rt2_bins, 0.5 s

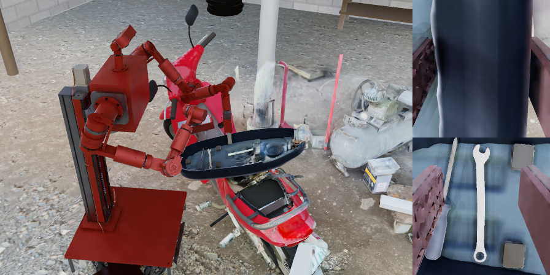R 348 79 819, 15 56 -81, 96 13 26, 36. L 481 216 714, 12 0 -99, -9 100 -1, 41. Camera 548 -1556 1937, -9 82 -56, 99 11 0

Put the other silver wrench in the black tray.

0 133 131 106 123 127 128 168 128 128 128 128 128 128 255
